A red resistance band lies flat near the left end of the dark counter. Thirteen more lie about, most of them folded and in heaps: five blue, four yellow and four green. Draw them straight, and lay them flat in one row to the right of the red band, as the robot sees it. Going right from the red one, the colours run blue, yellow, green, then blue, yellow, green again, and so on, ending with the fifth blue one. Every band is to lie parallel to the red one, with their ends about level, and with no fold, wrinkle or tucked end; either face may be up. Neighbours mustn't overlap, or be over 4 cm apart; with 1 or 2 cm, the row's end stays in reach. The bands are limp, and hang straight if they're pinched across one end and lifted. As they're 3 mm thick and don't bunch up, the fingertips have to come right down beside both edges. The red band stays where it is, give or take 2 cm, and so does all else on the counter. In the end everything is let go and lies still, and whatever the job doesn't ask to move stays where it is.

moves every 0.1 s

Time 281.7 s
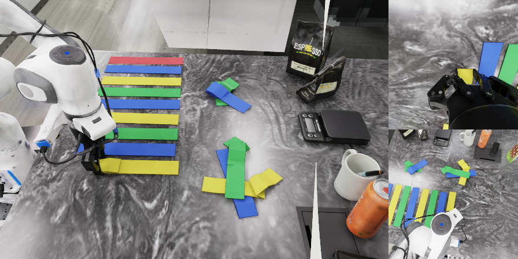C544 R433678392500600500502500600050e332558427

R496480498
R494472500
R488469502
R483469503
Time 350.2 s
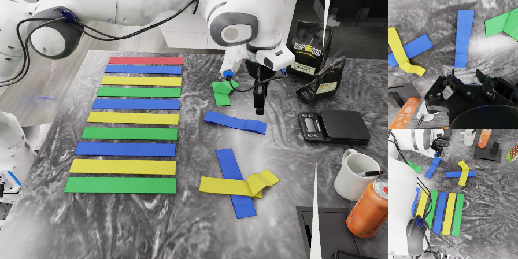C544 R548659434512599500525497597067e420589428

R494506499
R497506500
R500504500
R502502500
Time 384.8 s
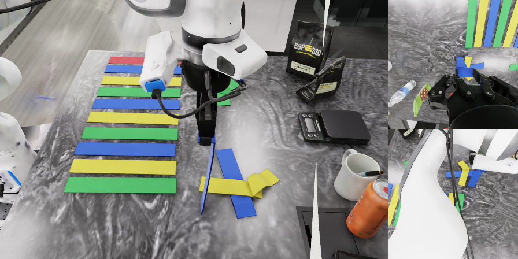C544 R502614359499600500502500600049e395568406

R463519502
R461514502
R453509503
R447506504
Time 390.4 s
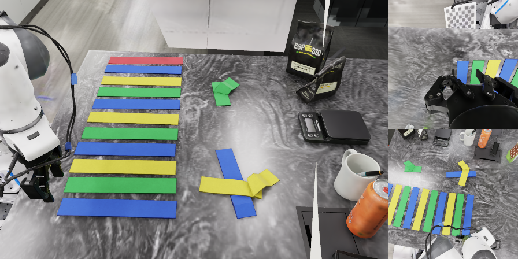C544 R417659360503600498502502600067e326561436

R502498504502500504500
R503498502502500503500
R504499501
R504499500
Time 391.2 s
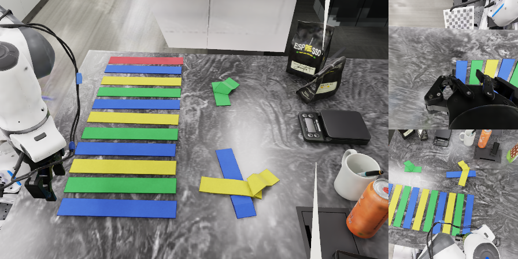C544 R418659361500600500502500600067e329559434

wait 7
R502498500e501500500
R513494497499501500500e509496494
R529489492498503501500e523492485
R551484488498504502500e541487475
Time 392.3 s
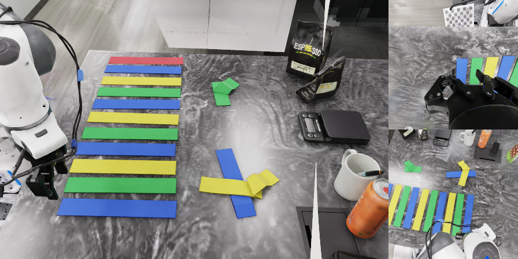C544 R421656360501600499504501600067e330559433

R574483486498505503500e561483465
R594487488499505504500e581483458
R610494493499505504500e596488455
R622502501500505504500e607495455
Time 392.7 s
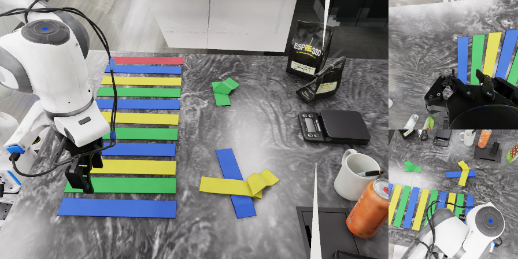C544 R442650359502600496509504600067e343555426

R629511511501505504500e612505458
R629519521502505503500e612515463
R623526529503504503500e606523468
R611530533504504502500e597529475
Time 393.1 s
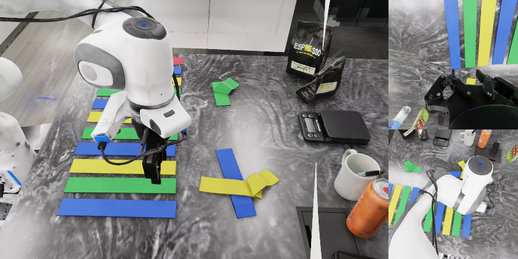C544 R482653368501600497513503599067e372557416

R595530532504504502500e584531482
R575526526503503502500e568530488
R552519514502502502500e548524491
R531511503e530516494
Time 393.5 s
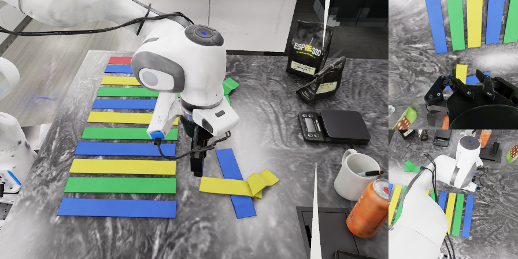C544 R502659378501600500515500599067e390564412

R516505496
R507502494
R504502494
R502503494
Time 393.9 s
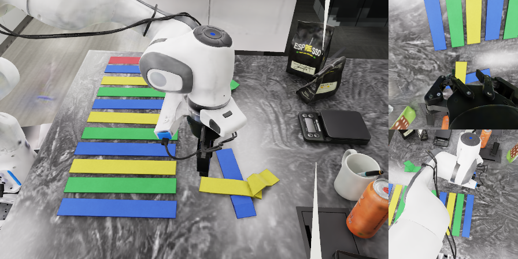C544 R505660378500600500516500599067e393565412

R502504495
R501504496
R501503497
hold
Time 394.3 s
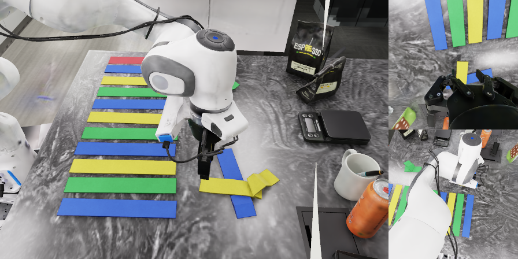C544 R506661377499600500516500599067e394566411

hold
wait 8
R499515501
R499530501
R499534501
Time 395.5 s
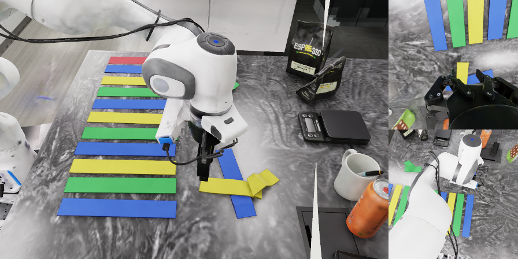C544 R505664377498600501517500599067e395567411

R502539501
R503540501499500498500
R504535500
R504530501
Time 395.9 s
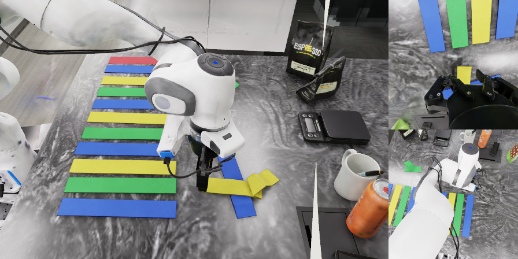C544 R505674377498600501517500599067e398568410

R504521501
R503515501
R503510501
R503507501
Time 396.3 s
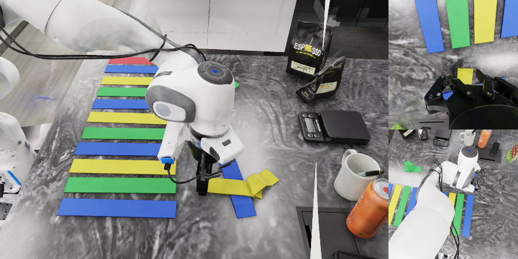C544 R505678377498600501517500599067e399569410

R503506501
R503506501
R503506501
R502505501
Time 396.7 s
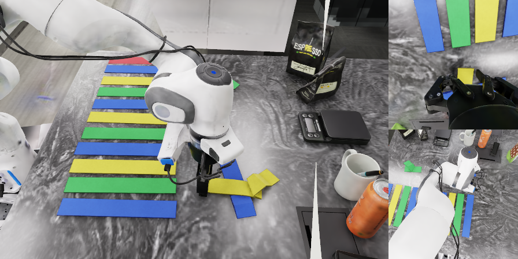C544 R505679377499600500516500599067e399569410

R502503501
R501502501
hold
hold
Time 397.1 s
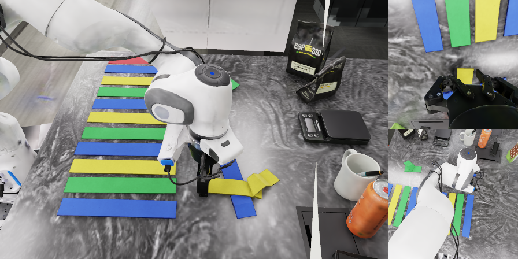C544 R506680377500600500516500599067e399569410

R500499500500501500460
R500499500500501500460
R500499500500501500460
R499501499500501500460
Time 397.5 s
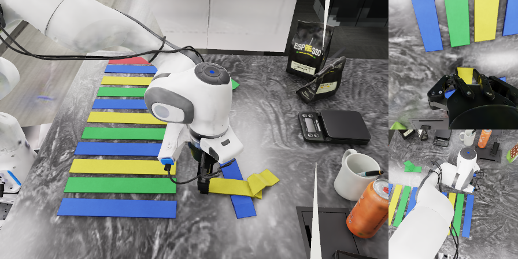C544 R506679378500600500516500599049e399569410

R499501499500501501460
R499501499500501501460
R499496499500500501460
R499491499
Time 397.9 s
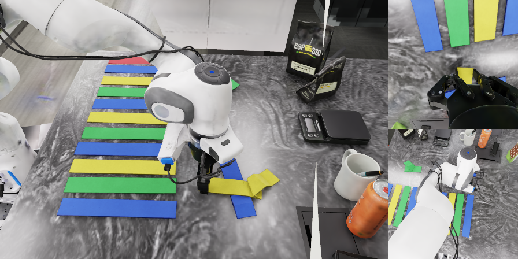C544 R506679378500600500517500599049e399569410

R499479499
R499467499
R504449499
R509435500
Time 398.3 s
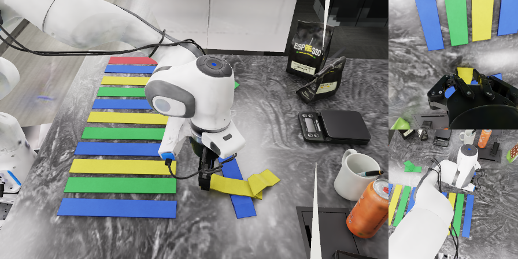C544 R507672377500600500517500599049e398568410

R514425500
R517420501500498501490
R519419502500496500490
R521419503500495500490
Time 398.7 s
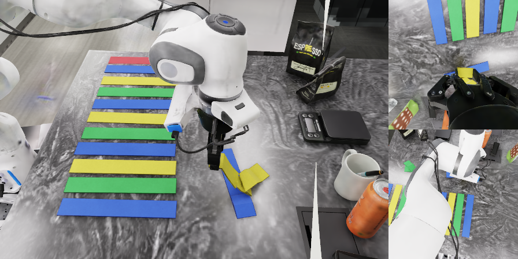C544 R512651377502600500517500599049e397568411

R523420503500495498490
R524420502500494496490
R523425497500493495490
R521429494500493494490
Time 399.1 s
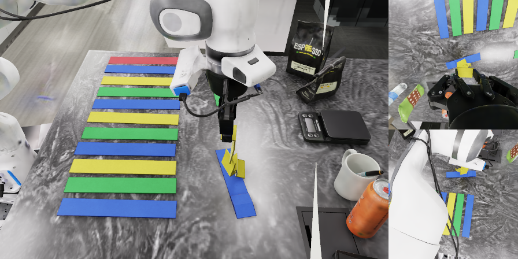C544 R517627377507600499514500599049e397568411

R514436486501493494490
R508440479501493493490
R499448469501492493490
R491453463501492494490
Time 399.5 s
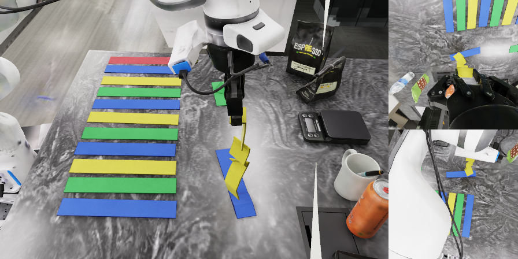C544 R520613372514599498511501599049e398569409

R486460464501492495490
R484465468501492495490
R485471477501492496490
R486476485501492498490
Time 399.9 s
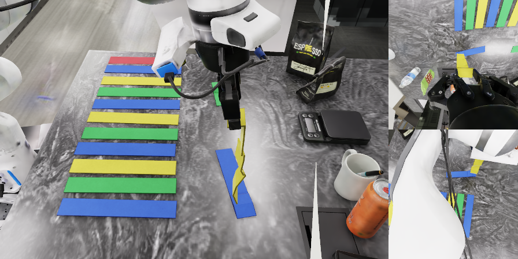C544 R516603359520598498506501600049e396568406

R490483494501494499490
R493487500501495500490
R494491503501495500490
R495491504501496500490
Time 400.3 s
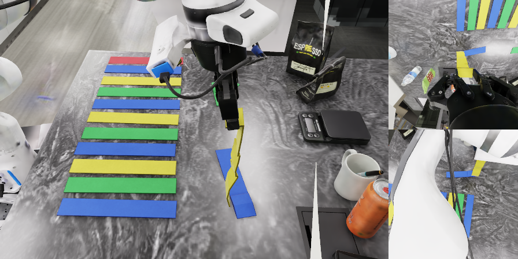C544 R515601358521598498505501600049e396568405

R495491504501496500490
R495491504501496500490
R495492503501497500490
R496494501
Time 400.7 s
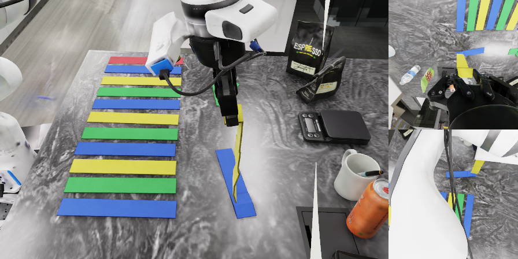C544 R514600359521598499502500600049e395568405

R497497500
hold
hold
hold
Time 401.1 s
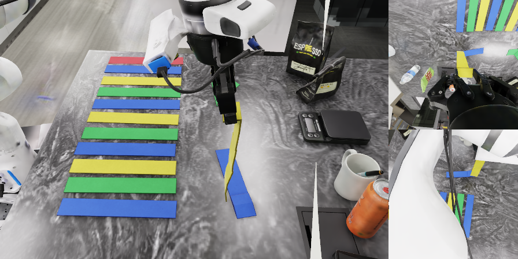C544 R514599359521598500501500600049e395568405

hold
hold
hold
hold
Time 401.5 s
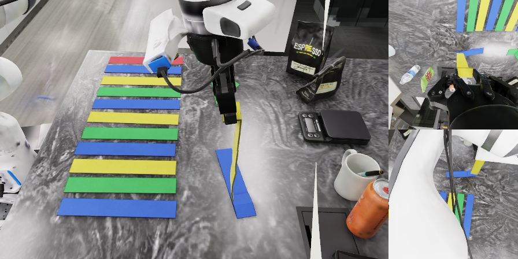C544 R514599359521598500501500600049e395568405

hold
hold
hold
hold
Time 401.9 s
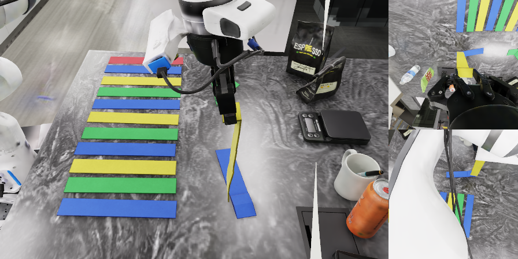C544 R514599359521598500501500600049e395568405

hold
hold
hold
hold
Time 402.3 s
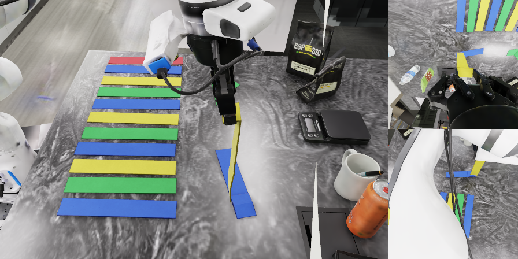C544 R514599359520598500501500600049e395568405

hold
hold
hold
hold
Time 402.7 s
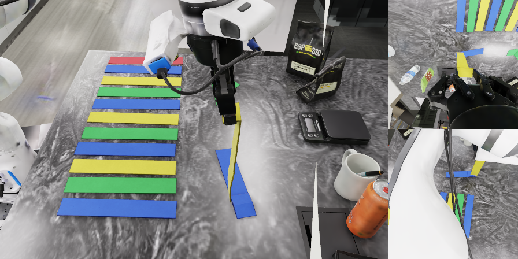C544 R514599359520598500501500600049e395568405

hold
hold
hold
hold
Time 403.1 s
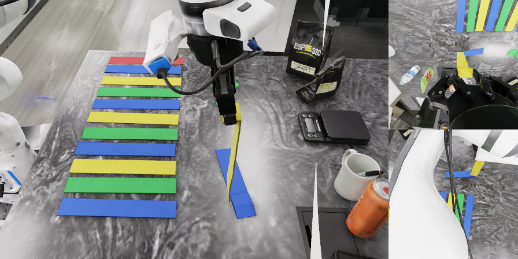C544 R514599359520598500501500600049e395568405

hold
hold
hold
hold
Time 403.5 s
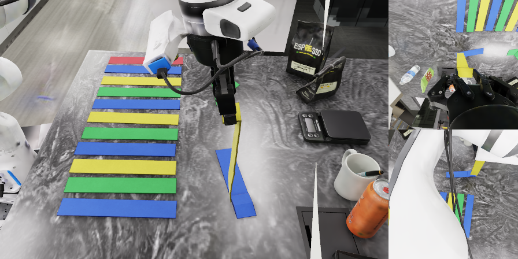C544 R514599359520598500501500600049e395568405

hold
hold
hold
hold
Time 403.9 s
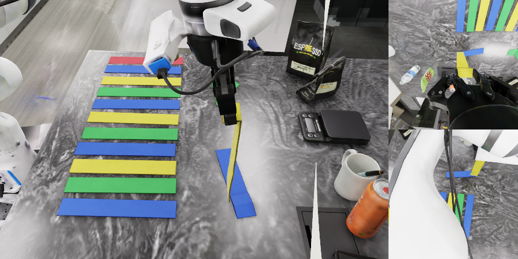C544 R514599359521598500502500600049e395568405

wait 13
R498501495
R496503489
R490510478500499502490
R486517470500499503490
R481525466500498506490
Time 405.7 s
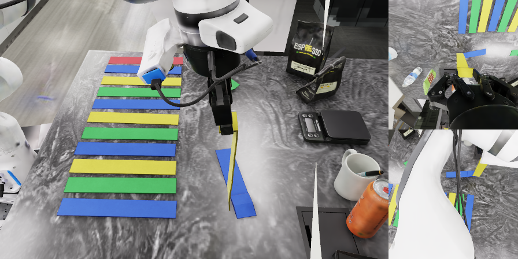C544 R511602353519598499503500600049e395568404

R478529465500498509490
R480526472500497509490
R476528479500497509490
R471529483499497509490
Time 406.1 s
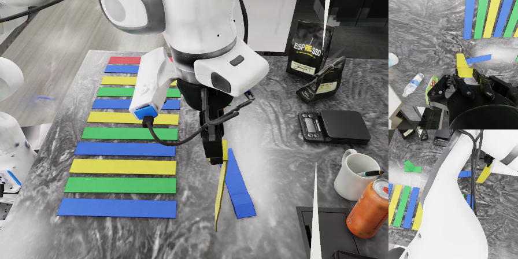C544 R507611345513599501504499600049e396570401

R468527487499497508490
R459522491498497508490
R450515494498497508490
R453509497497497507490
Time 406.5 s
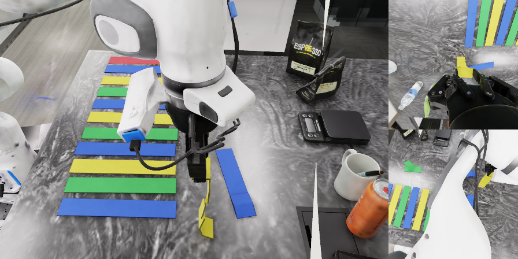C544 R499619342506600502504498600049e393568401

R449502499497497506490
R445499500498497505490
R445497500498497504490
R442501500498497503490
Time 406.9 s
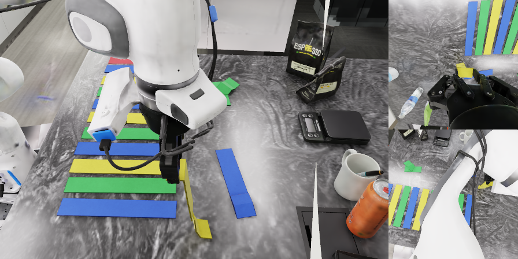C544 R487619342501600502504498600049e385563404

R441505500498497502490
R445508500498497501490
R447516501498497501490
R449524501498497501490
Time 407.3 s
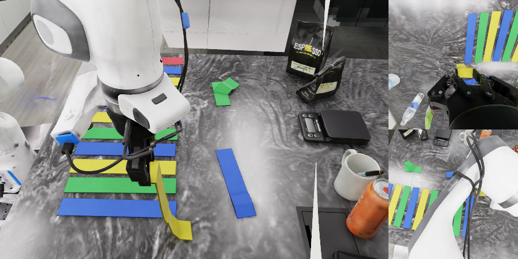C544 R474622342500600502504498600049e376559409

R449530501498497501490
R450534501498497501490
R451535501498497500490
R452536501498497500490
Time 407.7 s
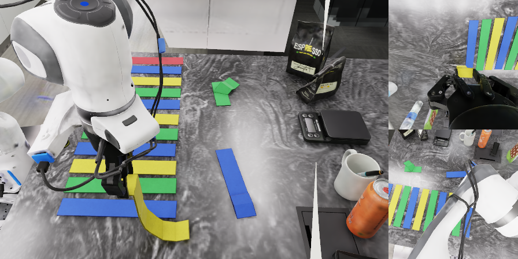C544 R463632342500600502504498600049e368556413

R462525502498497500490
R463525502498497500490
R463526501498497500490
R460530500498497500490
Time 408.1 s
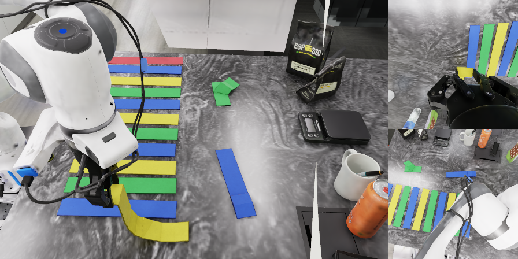C544 R456639342500600502504498600049e362555415

R466523499498496500490
R465524499498496500490
R464525500498496500490
R460530500498497500490
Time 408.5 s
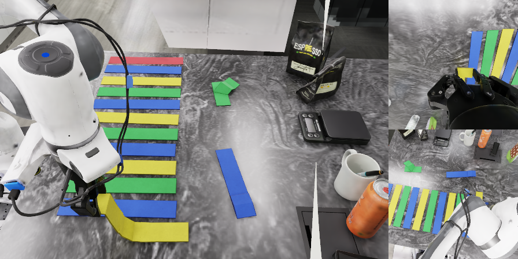C544 R447649342500600502504498600049e358555418

R467523500498497500490
R466524499498497500490
R465525499498497500490
R462530499498496500490
